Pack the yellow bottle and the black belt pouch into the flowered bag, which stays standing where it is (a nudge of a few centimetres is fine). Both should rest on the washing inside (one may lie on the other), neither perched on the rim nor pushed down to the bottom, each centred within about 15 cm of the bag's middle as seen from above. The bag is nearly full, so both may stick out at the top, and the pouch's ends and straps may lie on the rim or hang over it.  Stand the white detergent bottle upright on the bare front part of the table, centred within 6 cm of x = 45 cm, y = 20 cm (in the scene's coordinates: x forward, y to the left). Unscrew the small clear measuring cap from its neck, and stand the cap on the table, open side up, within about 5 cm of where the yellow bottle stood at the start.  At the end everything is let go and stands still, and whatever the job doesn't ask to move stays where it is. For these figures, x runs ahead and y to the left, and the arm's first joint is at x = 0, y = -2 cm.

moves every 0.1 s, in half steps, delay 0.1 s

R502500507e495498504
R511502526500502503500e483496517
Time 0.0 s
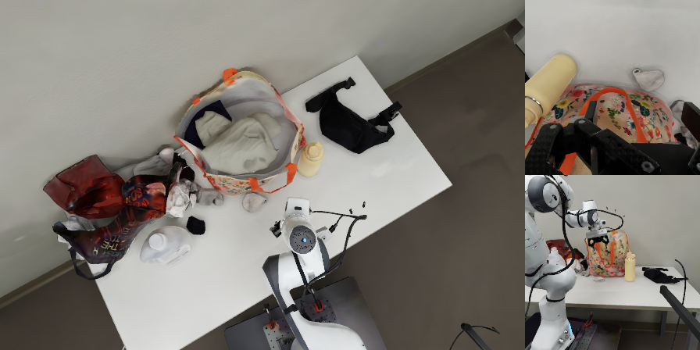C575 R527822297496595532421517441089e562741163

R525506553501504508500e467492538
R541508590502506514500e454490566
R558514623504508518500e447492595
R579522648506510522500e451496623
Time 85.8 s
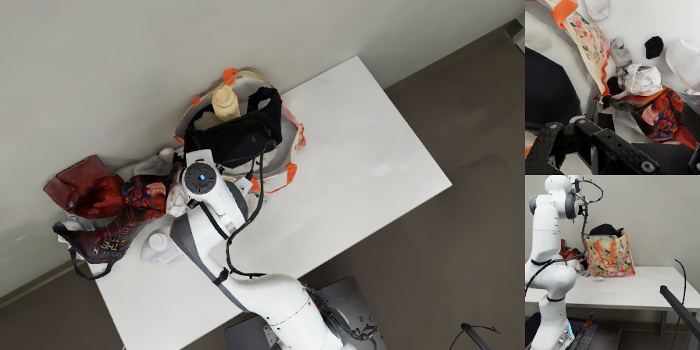C575 R458778304490599513436503424088e533749205

R384584414488562496500
R382594428492552494500
R377600441495546494500
R370606451496542495500
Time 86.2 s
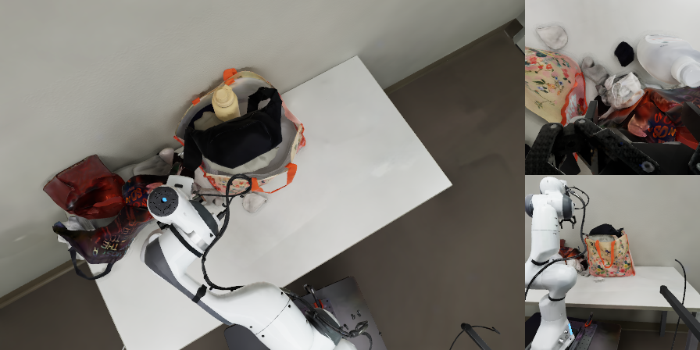C575 R441792287495600505416498445088e528750203

R366608453496540495500
R369602458496538495500
R371596462498536493500
R392572478501528496500
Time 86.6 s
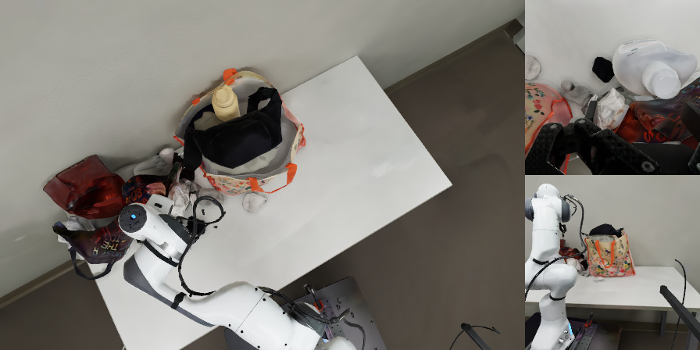C575 R424809276499600499407499463088e520754205

R407552491501522498500
R434524508504514501500
R456506520506510502500
R469494525508506503500
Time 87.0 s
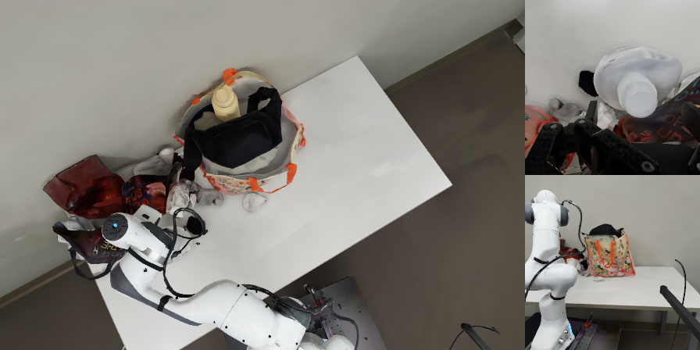C575 R416817272501600497404500471088e515758207

R475490524509504502500
R476492522507502500500
R479494522507500500500
R480496517
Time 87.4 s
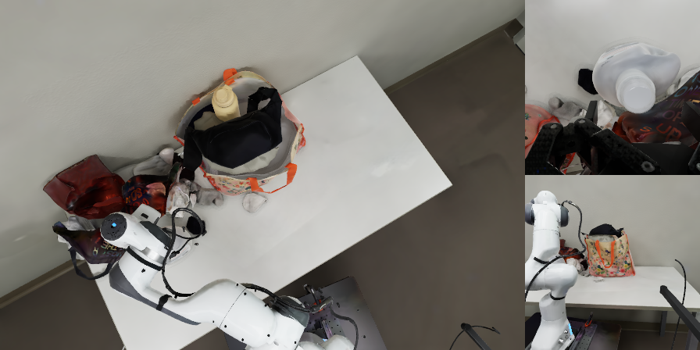C575 R415816273501600499404500472088e513759208

R483496513
R488494506
R495492504
R500492500
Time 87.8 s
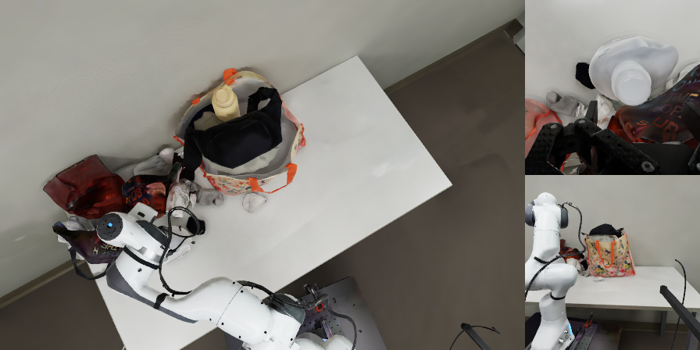C575 R412816275500600500404500472088e512761209

R504494498
R505498496
R505500496
R505502496
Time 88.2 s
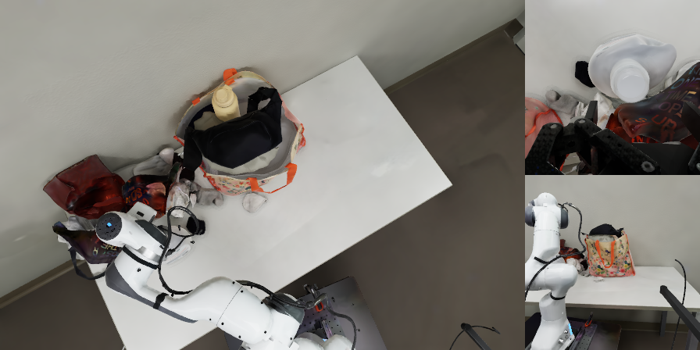C575 R412815275500600500404500472088e511761209

R504502498
R504502498
hold
hold
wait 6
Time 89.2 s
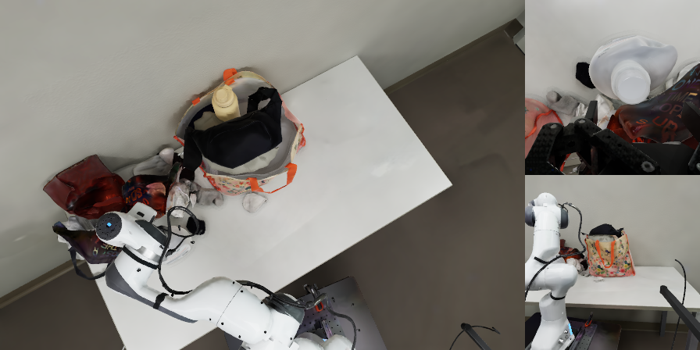C575 R413816275501600500404501472088e511761209

hold
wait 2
R503520500
R503544500
R500564500
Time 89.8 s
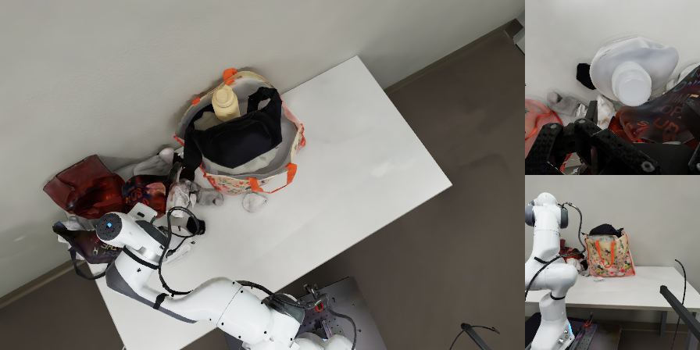C575 R413818274501600500404501472088e512761209

R499576502
R500570503
R502562501
R502536501
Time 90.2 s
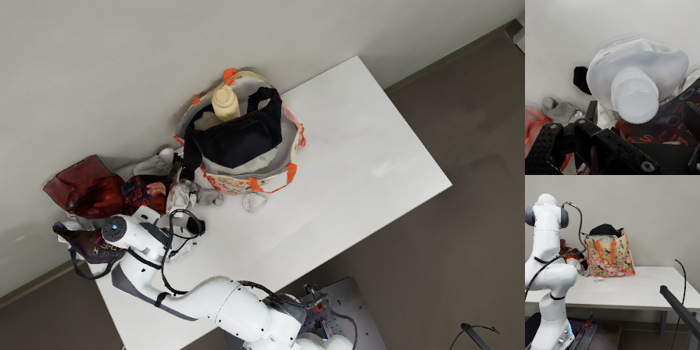C575 R413829274502600499404502471088e512760209

R500516503
hold
R499494504
R498496506
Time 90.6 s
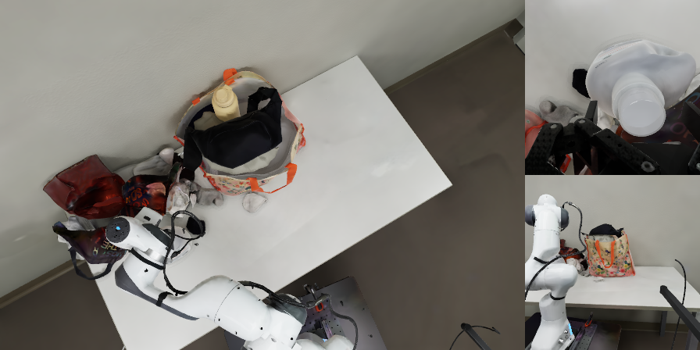C575 R414831274502600499404502471088e513760209

R496498505
R496500505
hold
hold
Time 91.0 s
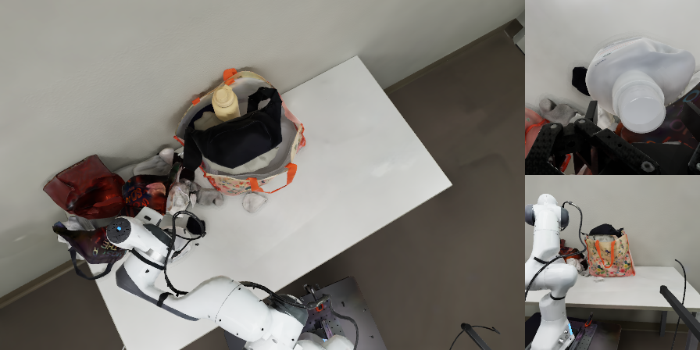C575 R413831274501600500404501471088e513759208

hold
hold
hold
R498500499499502502460
R498500499499502502460
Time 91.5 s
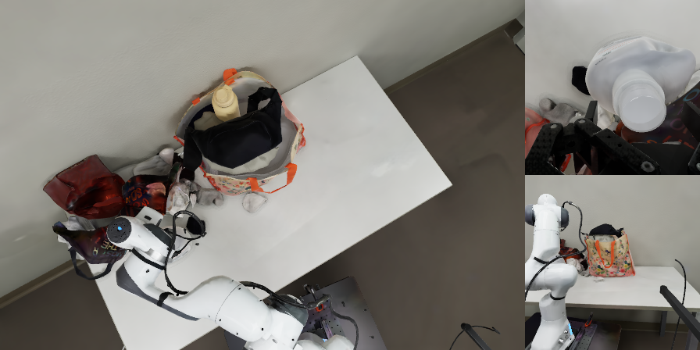C575 R413831275501600501404501472085e513759208

R500500497499502502460
R500500497499500502460
R500500497499500502460
R500500497500500500460
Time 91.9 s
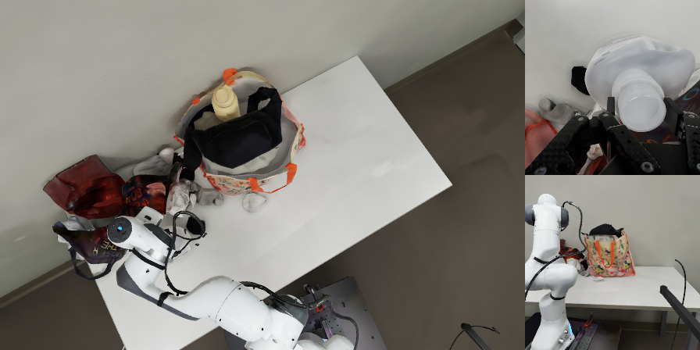C575 R413831275500600500404500472046e513759208

R501500498498500499460
R501500498498500499460
R501500498498500499460
hold
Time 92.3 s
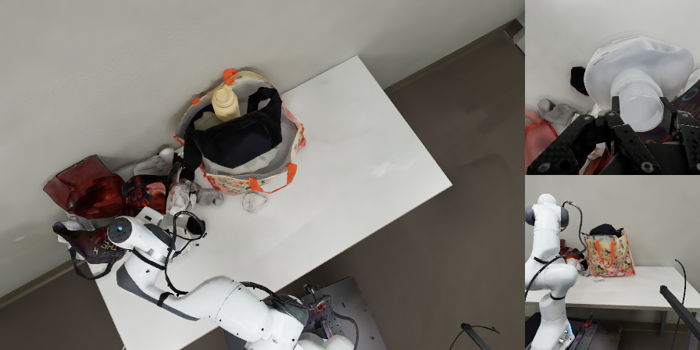C575 R413831274500600500404500472046e514759208

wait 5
R507474498
R512448497501500498490
R542426487501514498490
R565404476504528501490
R596414461505548504490
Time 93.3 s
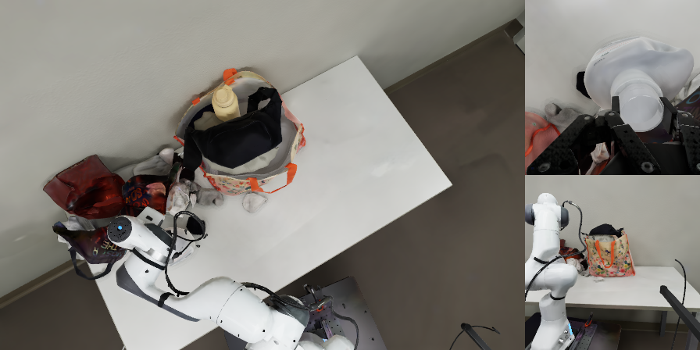C575 R417827273502600499403502478046e517756206

R625438446505562504490
R643464434504570501490
R650482429506574502490
R647492429508576503490
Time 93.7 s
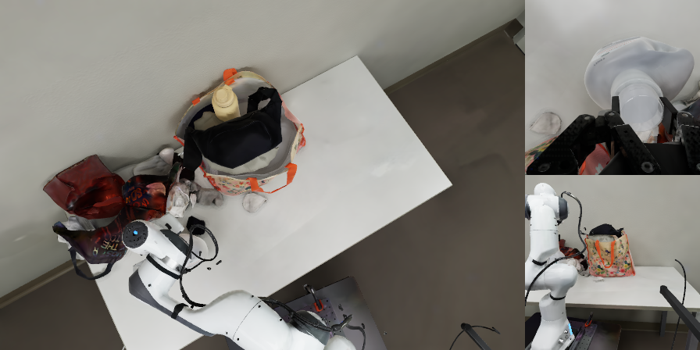C575 R435820265504600497401504511046e528748196

R643494431508576506490
R631504437510568507490
R619512444511562508490
R584530460511542508490
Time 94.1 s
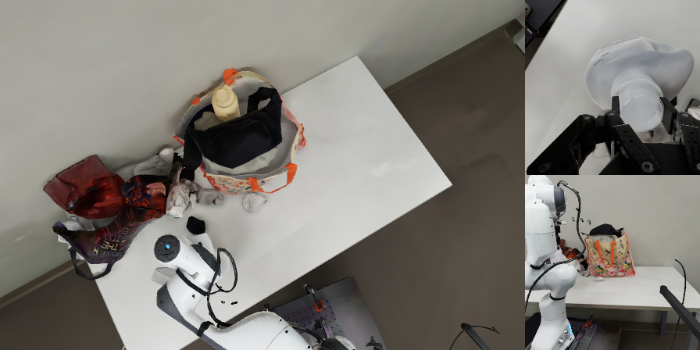C575 R455822256504600496411505546046e542741183

R552544474510526507490
R523544489510512507490
R503540500510506507490
R492518507510502507490
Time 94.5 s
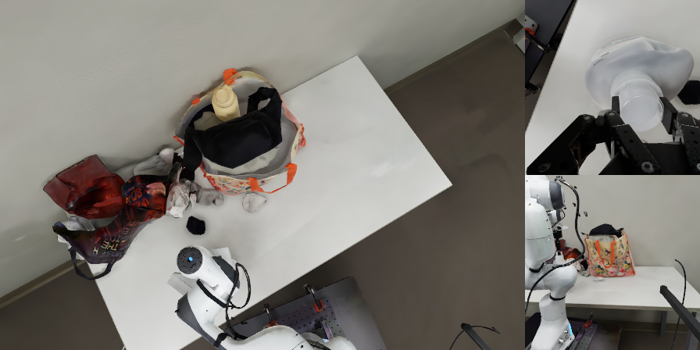C575 R463830252503600496417505555046e549740175

R488502509508502506490
R487502508506500505490
R486502509506500505490
R486502509506500505490
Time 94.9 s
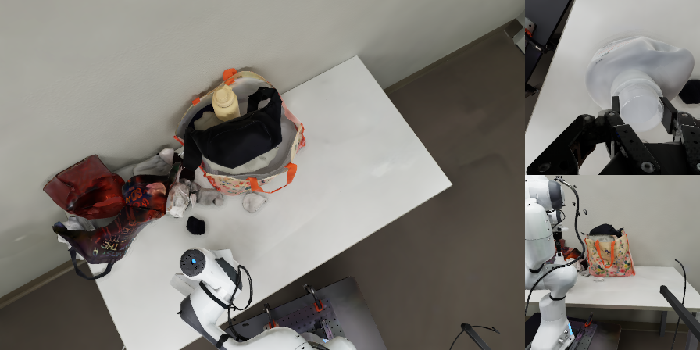C575 R464831252502600497417503556046e550740175

R486502509506500505490
R488502506505500504490
R492500504
R496498502
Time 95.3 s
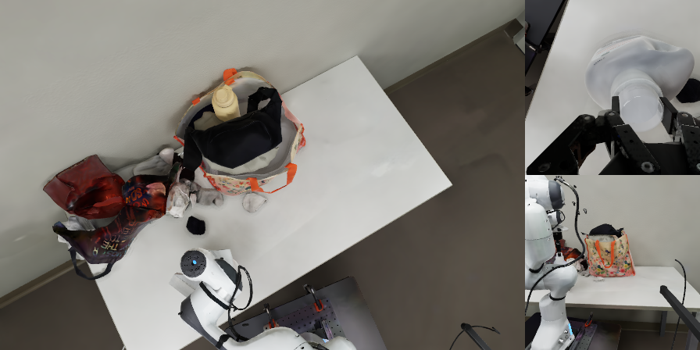C575 R462831252500600499417501556046e550740175

R498498503
hold
hold
R499498502500476500490
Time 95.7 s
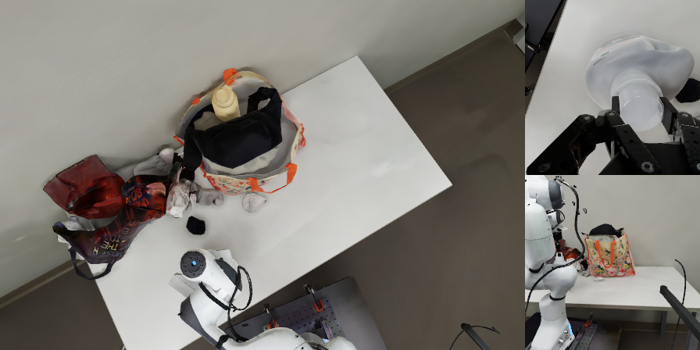C575 R462831253500600500417500556046e550740174

R499498502500454500490
R500498503500414500490
R500498503500386500490
R500498503500368500490
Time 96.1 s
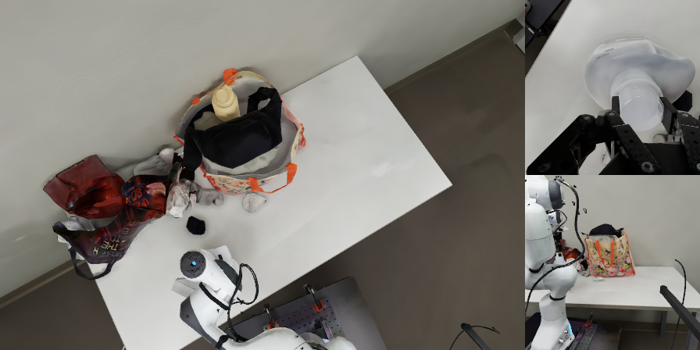C575 R462831253500600500403500526046e550740174

R499498502500360500490
R499498502502356501490
R502500501503356500490
R502500501503354500490
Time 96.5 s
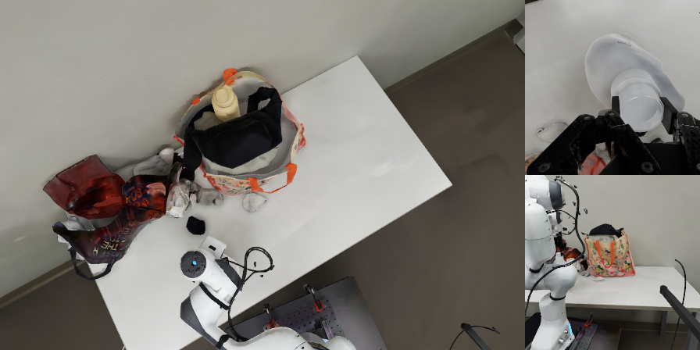C575 R461831253499600500410499457046e550740175

R503500502503354500490
R505500504503354500490
R505500504504354498490
R505500504504352498490
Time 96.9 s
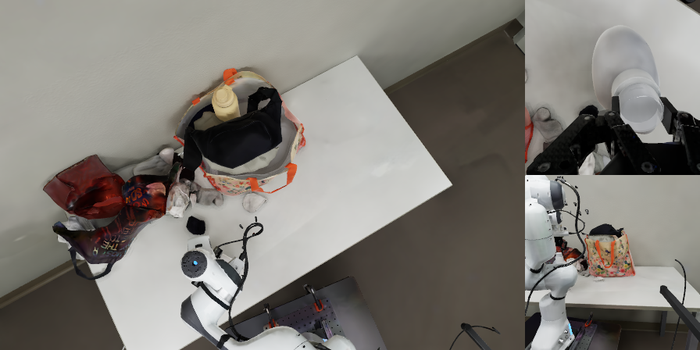C575 R461831253498600499462499408046e551740175

R506502502502352497490
R506508502502366497490
R508508503504382495490
R508508503504420495490
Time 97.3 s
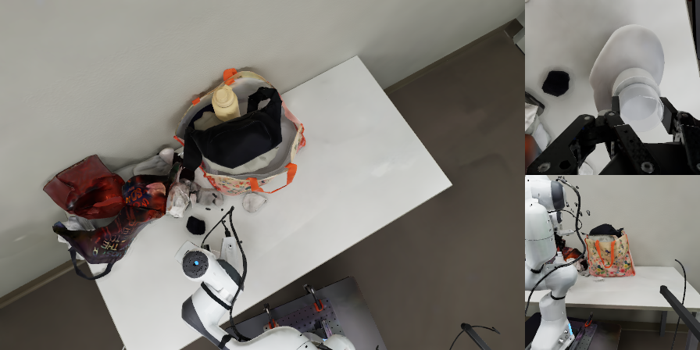C575 R461830252497600499528500404046e552740175

R508508503502452494490
R508510503502474494490
R508510503502484494490
R508510503501490496490
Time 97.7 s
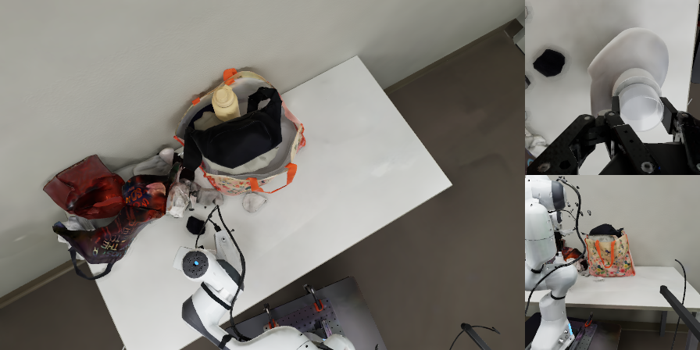C575 R461830252498600499544501410046e552740176

R508510503501492496490
R508510503501494496490
R508510503
R506508502
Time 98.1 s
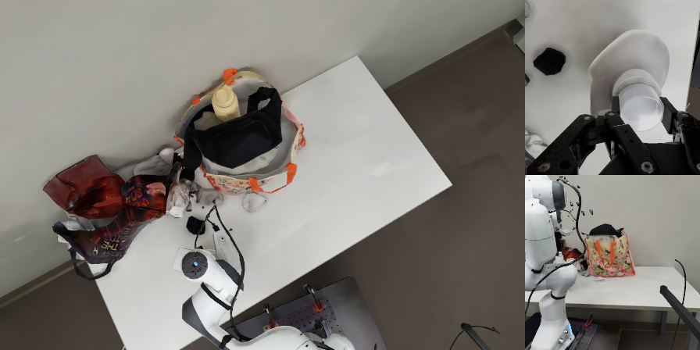C575 R461830253498600500547501412046e552740176

R504508501
R506508502
R506508502
R506508502500500497537
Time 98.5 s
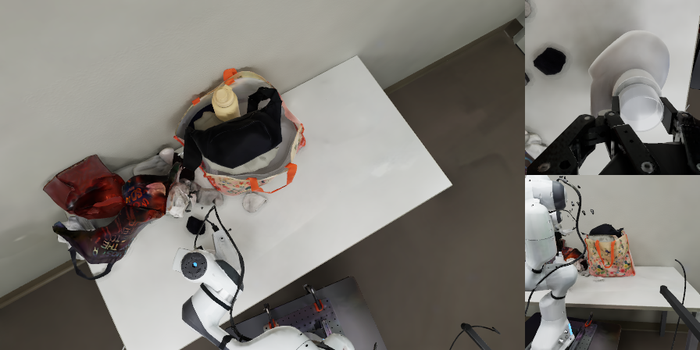C575 R461830253499600501548501412046e552740176

R506508502500500497537
R506508502500502497537
R502504501498502499528
R498496503500502500519
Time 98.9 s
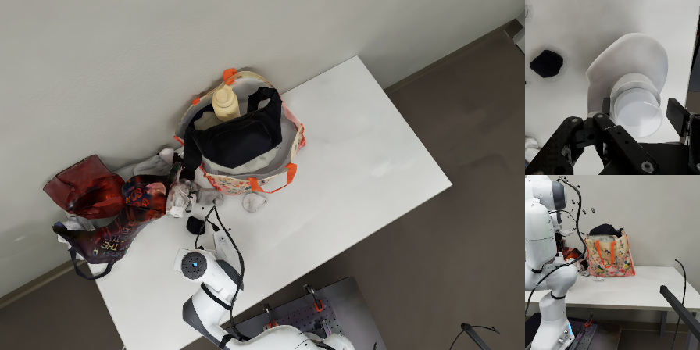C575 R462832253500600500548500412073e552740176

R496492502499502502510
R496490502
R496490502
R496490502
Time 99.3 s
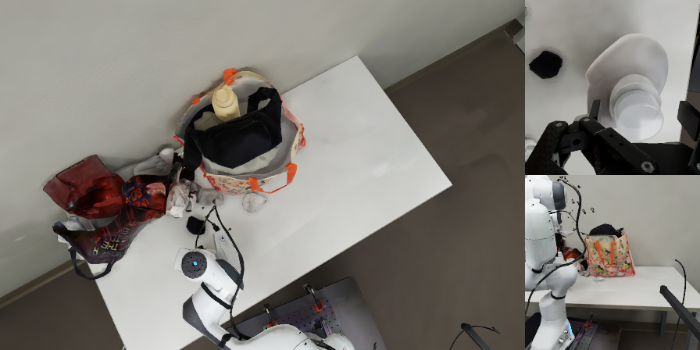C575 R462832253500600500548500412082e552740176

R497492500
R498496499
hold
hold
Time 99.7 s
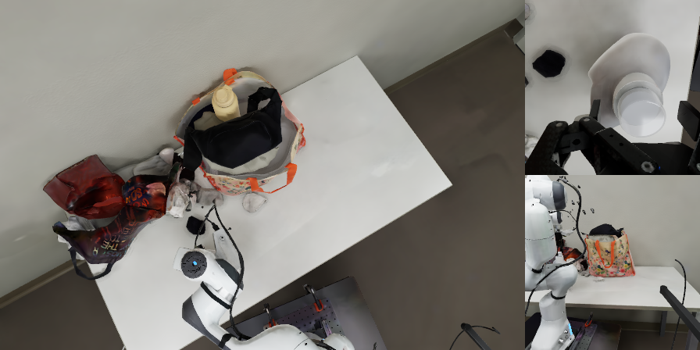C575 R462831253500600500548500412082e552740176

R501496496491500516500
R501490496482500531500
R504482501472500551500
R509478504467498568500
R512478504466500577500
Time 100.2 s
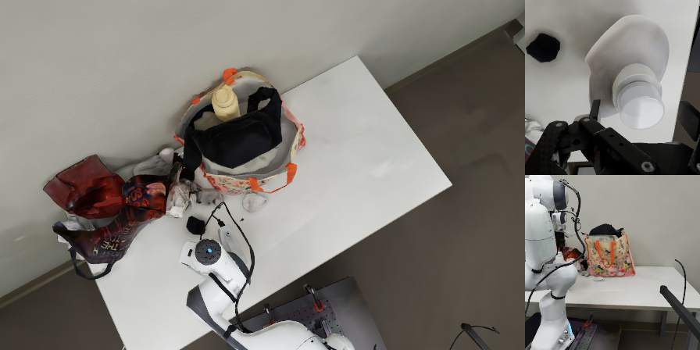C575 R460828253480597485547496412082e555740177

R513482500465500581500
R511488496467500582500
R508492493466500579500
R505496486465500578500
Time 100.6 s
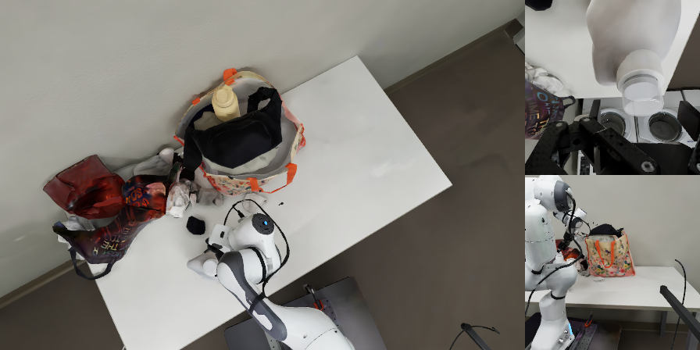C575 R462824255442575468547498412082e560740178

R501498486463498577500
R497508490463498577500
R494516495463500577500
R491526498463500577500
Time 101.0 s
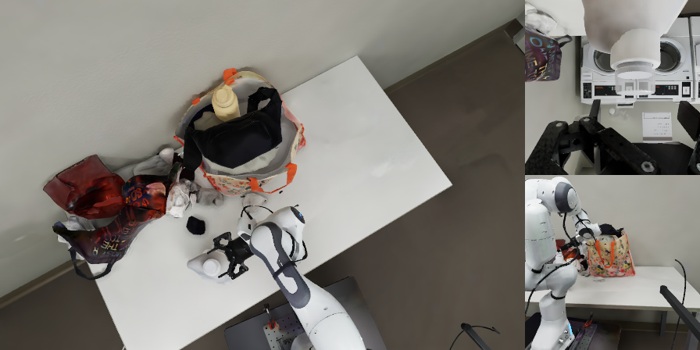C575 R463821253418536455547498412082e557741185

R492534501461500576500
R492538504463502574500
R494542508463502570500
R483538503474502553500
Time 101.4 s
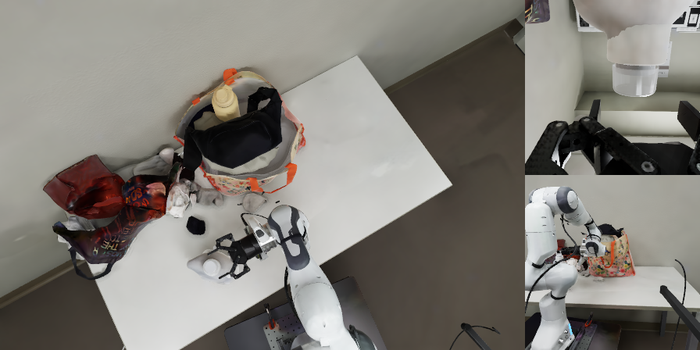C575 R462821252413490452548499412082e544745200

R472532497482500534500
R474520495493500517500
R481506496498498509500
R493498500
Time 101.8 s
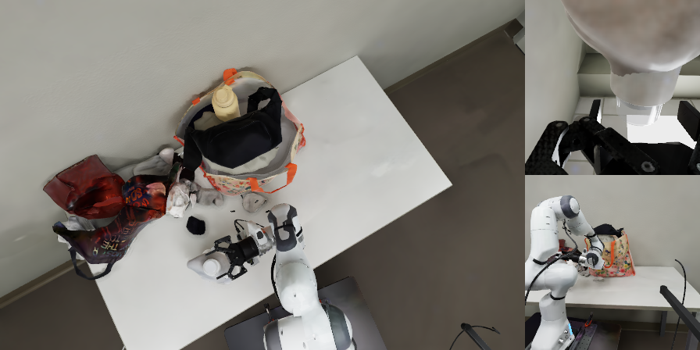C575 R459825251415474454548499412082e533751210

hold
hold
R500506497
R500506497
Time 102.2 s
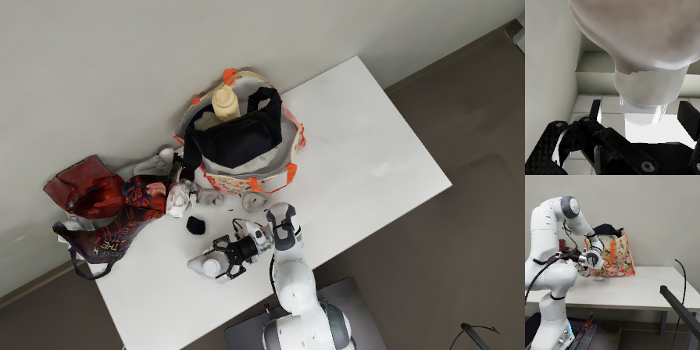C575 R458824252415474454548500412082e533752211

R501506496
R500506497
R500504497
R500502497
R501500498
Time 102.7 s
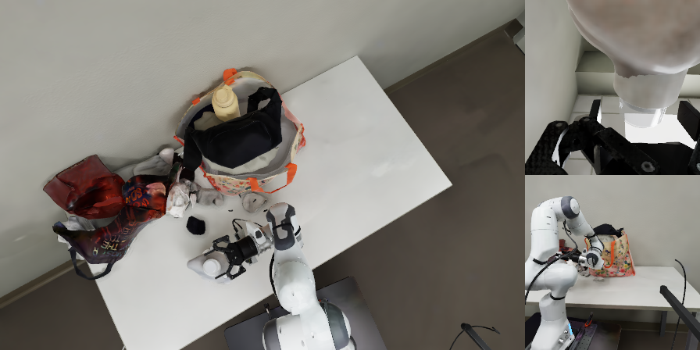C575 R458825252415474454548500412082e533752211

hold
hold
R502500497500502500460
R502500494500502500460
R502498494500500500460
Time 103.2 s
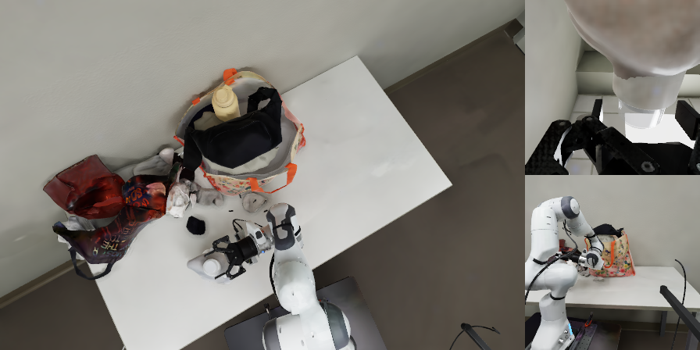C575 R459825251415474454548500412069e533752211

R502496497500500500460
R503472500498500499460
R504448501498500499460
R539436521482502487460
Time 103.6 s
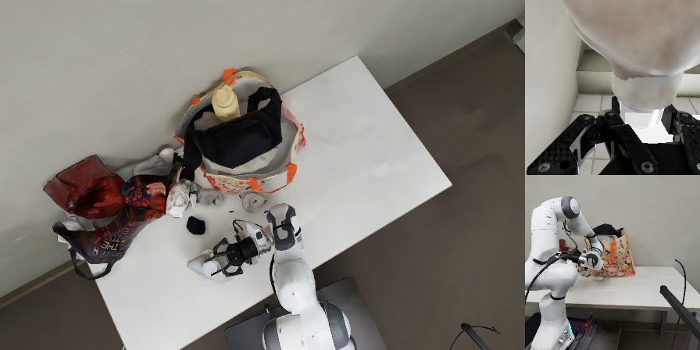C575 R459825251415473454548500412046e534751210

R575428540466504475460
R615444563446508462460
R645464573432510454490
R650490576420514456490
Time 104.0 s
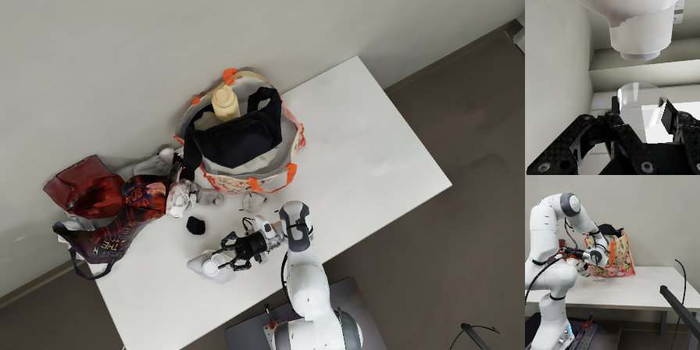C575 R472816261411474462544475414046e541748207

R644508574414516461490
R631524572410518471490
R619536571407520474490
R614542572407522478490
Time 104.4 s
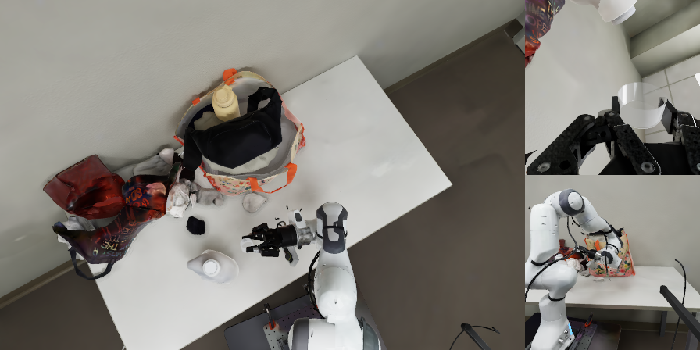C575 R494817273404475484529434430046e550747206

R612546580404524481490
R613546586405526484490
R613546589405528484490
R614548592403528486490
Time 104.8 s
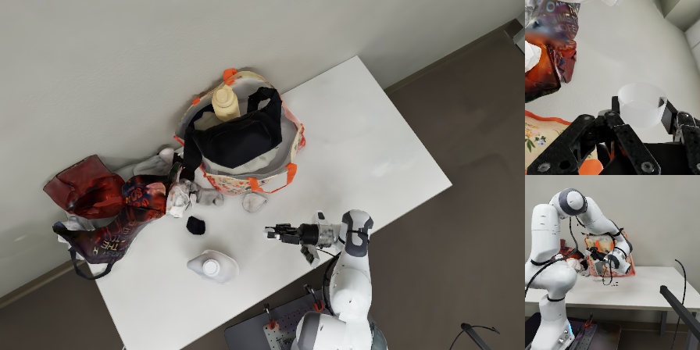C575 R512824285402481507515407465046e554747207

R614546592403528486490
R611548595404530489490
R608548600404530491490
R602554605405534497490
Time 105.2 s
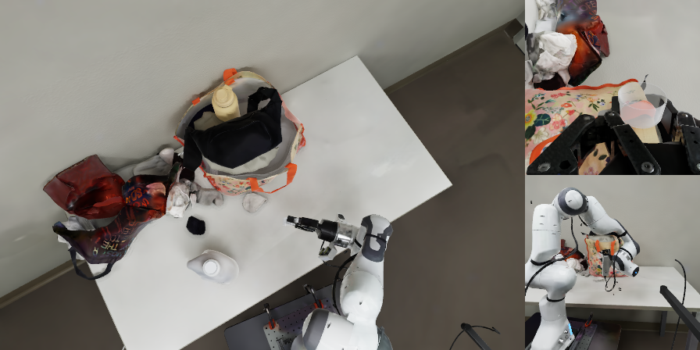C575 R530831298404495529509401510046e556747207

R596562609404536501490
R588574613407538508490
R582584615407542511490
R571594620411544516490e481534563
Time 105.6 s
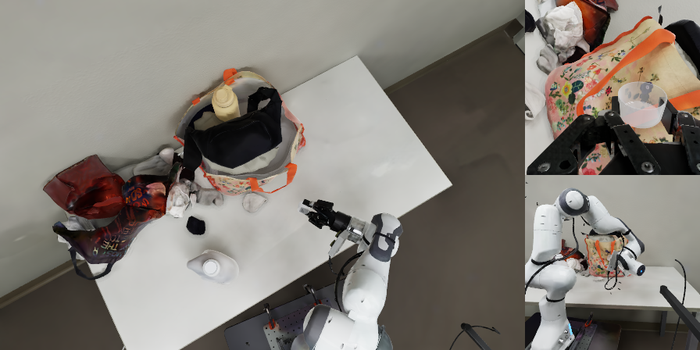C575 R543840312412508547519416550046e556749211

R561600622414548519490e478538566
R553604624418550524490
R547606624420554528490
R542608625423556530490
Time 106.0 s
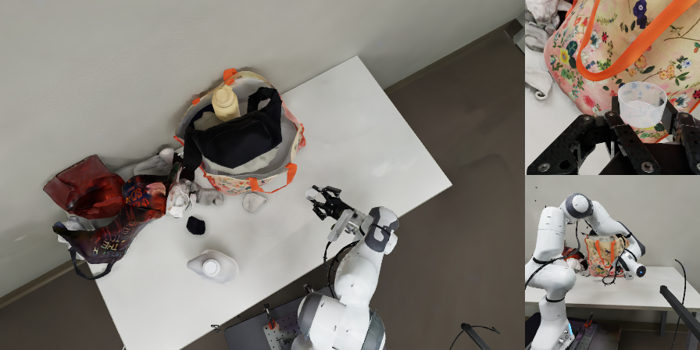C575 R552854328425520563544445571046e553754219

R539610626425558531490
R536612626426558530490
R533614627429558529490
R522614618441548523490
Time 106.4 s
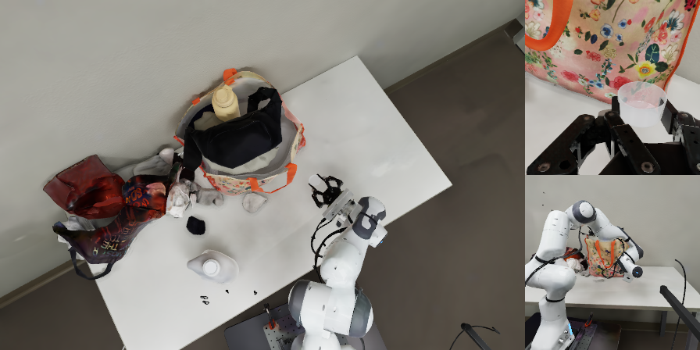C575 R557870344441534573572481567046e548762229

R511614610451540519490e473588577
R498612593467526511490e481590573
R491608580481516506490
R496592562490510503490
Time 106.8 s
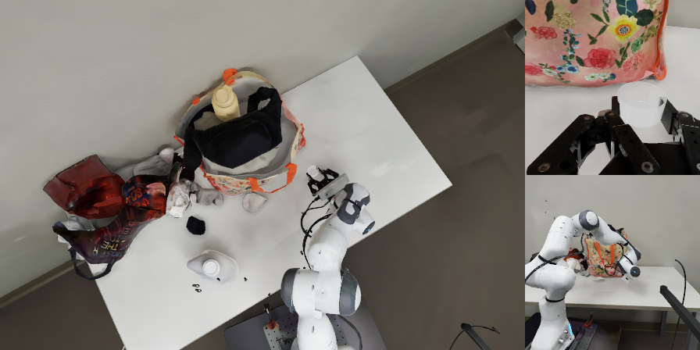C575 R555886356449544574581498558046e544773238

R503578547494506501490
R508558536494506501490
R509542529
R507520525
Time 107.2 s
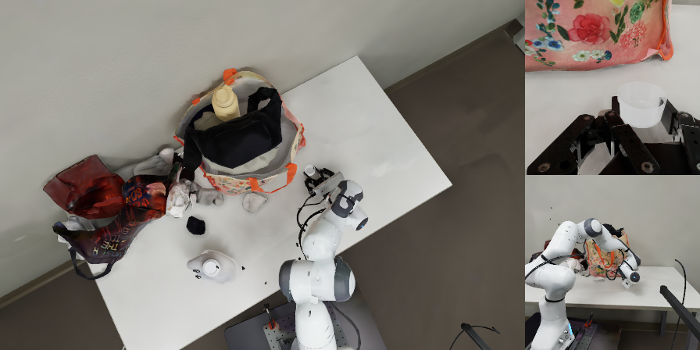C575 R555898359450545573582500557046e543781244

R503506522
R503496520
R503496517
R502496514
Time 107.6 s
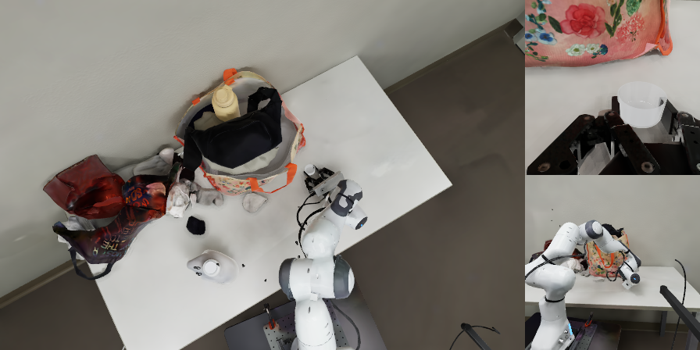C575 R555899361450545574583500556046e543783245

R503500510
R502500504
hold
hold
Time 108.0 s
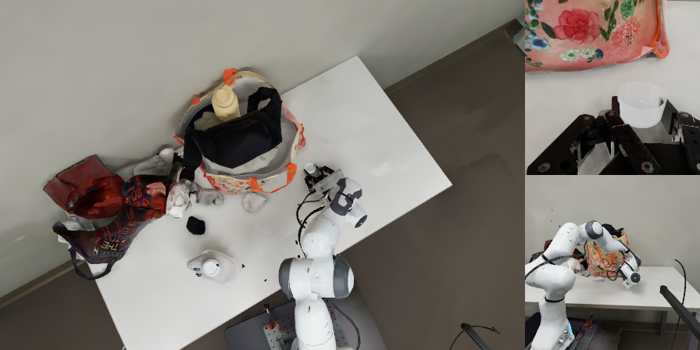C575 R556899362451546574583501555046e543783245

hold
hold
R498500499500498500520
R498500499500498500520
